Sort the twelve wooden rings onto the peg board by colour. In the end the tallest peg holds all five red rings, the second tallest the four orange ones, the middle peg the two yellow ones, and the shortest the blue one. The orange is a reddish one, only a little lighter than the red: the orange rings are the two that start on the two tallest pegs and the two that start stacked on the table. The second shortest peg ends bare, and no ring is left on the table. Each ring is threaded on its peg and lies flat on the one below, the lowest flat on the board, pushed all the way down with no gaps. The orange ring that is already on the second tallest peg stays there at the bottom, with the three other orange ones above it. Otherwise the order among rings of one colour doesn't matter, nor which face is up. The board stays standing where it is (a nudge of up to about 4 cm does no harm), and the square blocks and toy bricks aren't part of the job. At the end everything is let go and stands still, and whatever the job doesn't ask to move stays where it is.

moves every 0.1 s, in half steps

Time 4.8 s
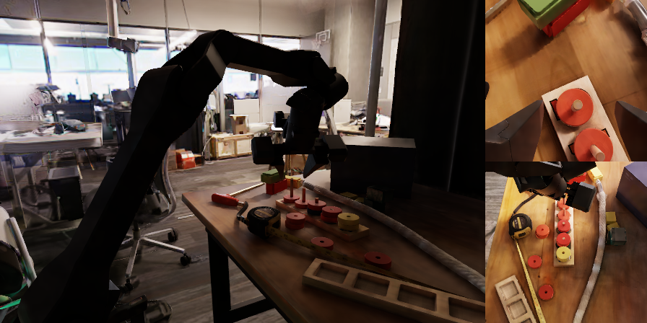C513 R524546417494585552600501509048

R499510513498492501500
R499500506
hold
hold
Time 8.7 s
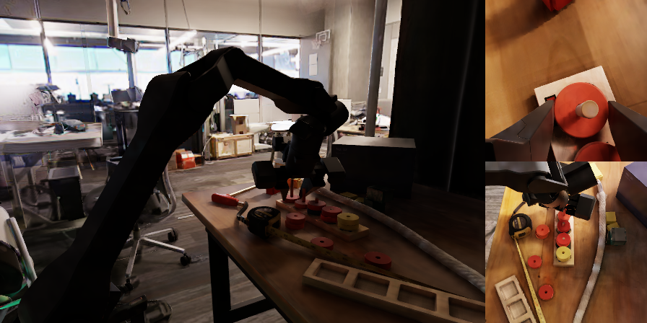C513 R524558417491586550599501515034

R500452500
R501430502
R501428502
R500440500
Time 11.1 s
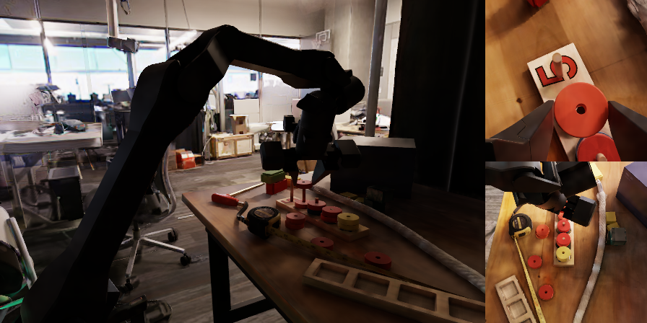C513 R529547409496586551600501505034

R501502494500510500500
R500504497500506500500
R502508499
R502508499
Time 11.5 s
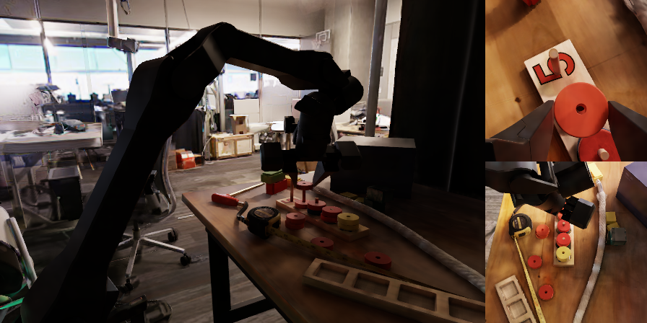C513 R529548408498586551600501501034

R500510500
R500512500
R500510500
R500516500
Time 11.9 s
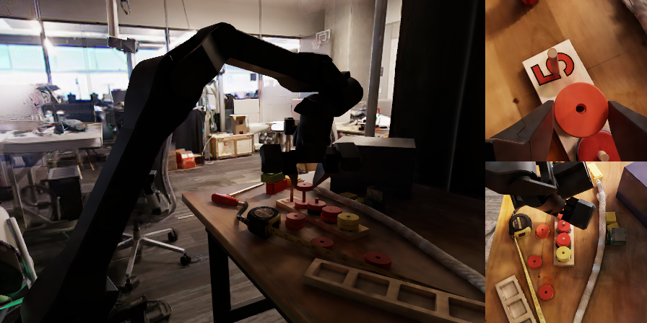C513 R529548408499586552600501501034

R499524498
R499528498
R500524500
R500518500
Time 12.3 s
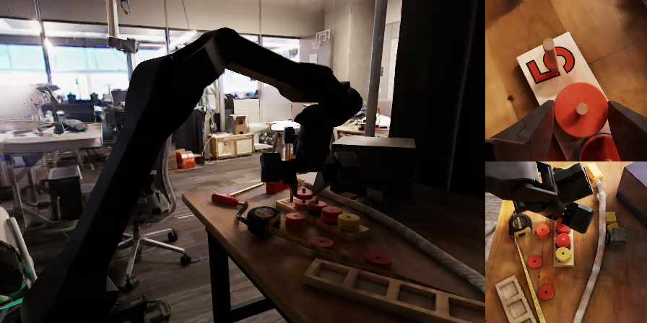C513 R529553408499586551600501501034

R500520500
R500514500
R500504500
hold
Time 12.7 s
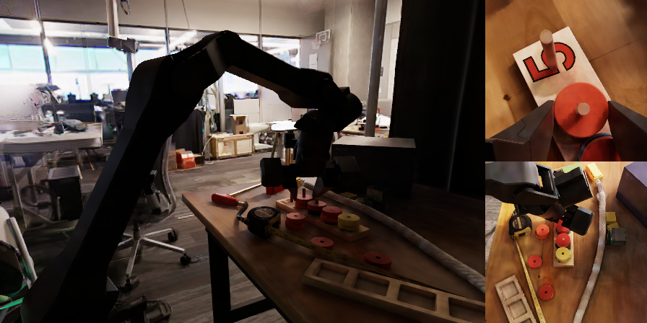C513 R529555408499586551600501501034

hold
R500500500500500500515
R500500500500500500515
R500500500500500500508
hold
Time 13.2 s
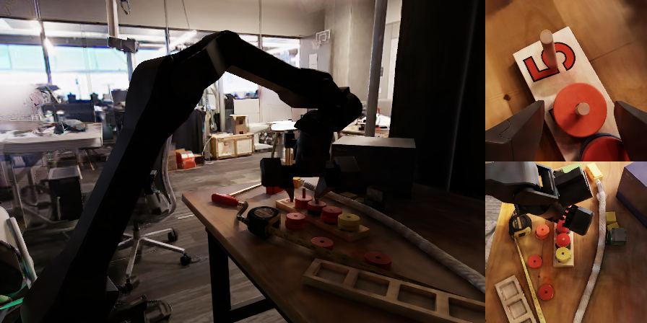C513 R529555408499586551600501501047

hold
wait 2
R500488500500498500500
R499476498500496500500
R498460501500492500500
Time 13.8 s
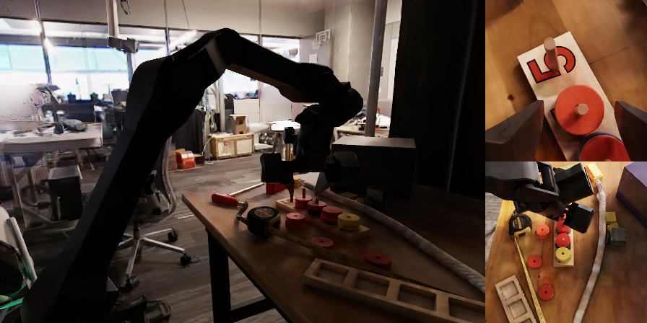C513 R529552408498586551600501503048

R498452501500490500500
R510472483500496500500
R520502466498504501500
R526520457497508500500
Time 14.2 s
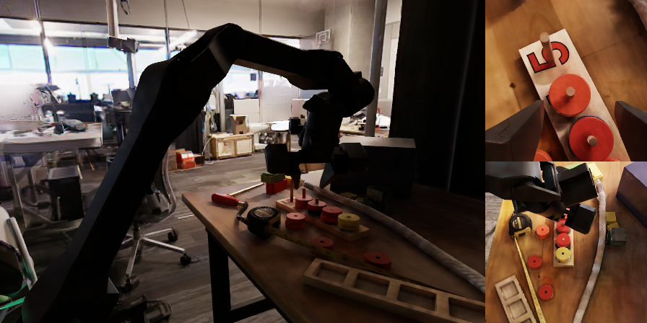C513 R531548404496587550600502504048

R525516458497506500500
R514524475
R504530492
R498530501
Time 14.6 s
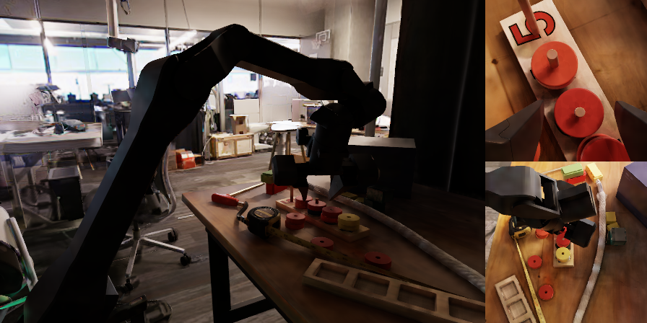C513 R534553399497587549600502502048

R500520500
R500506500
hold
hold
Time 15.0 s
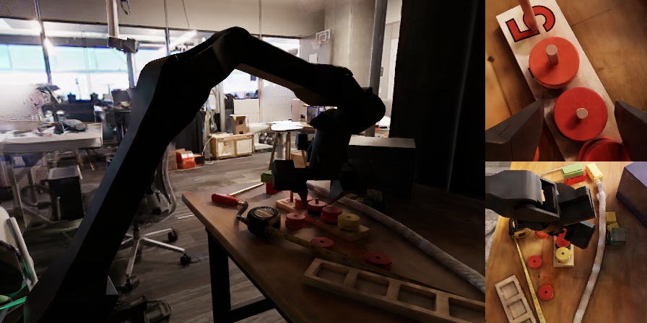C513 R534555399498587549600502502048

hold
R500502500500500500483
R502500499502500499483
R500500500500500500495
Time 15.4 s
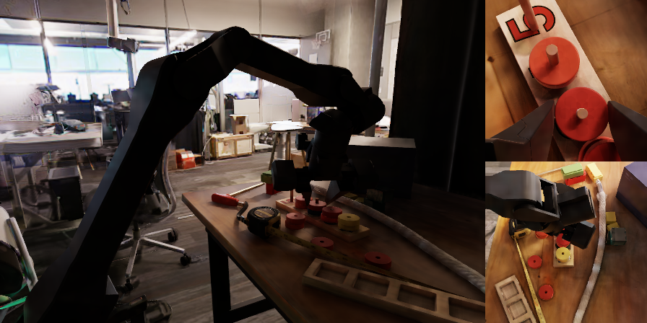C513 R534555399498587549600501502033

hold
hold
hold
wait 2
R500490500
